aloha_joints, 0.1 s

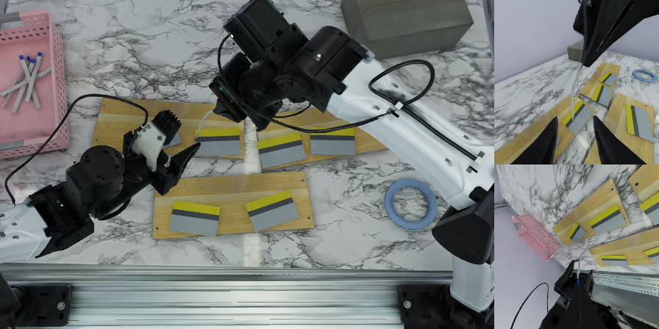R joints 49 120 120 -59 -19 90, 304 24 214, 9 57 -82, -57 -65 -51, 0. L joints -51 83 31 32 -6 -1, 273 87 155, 67 -67 -33, -71 -70 -3, 49. Camera 8 -10 849, 30 -1 -95, 0 -100 1
[-0.893, 1.446, 0.548, 0.552, -0.100, -0.012, 0.52, 0.852, 2.103, 2.088, -1.024, -0.323, 1.570, 0.00]

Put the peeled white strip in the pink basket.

[-0.892, 1.442, 0.553, 0.575, -0.099, -0.014, 0.53, 0.852, 2.114, 2.096, -1.024, -0.324, 1.568, 0.00]
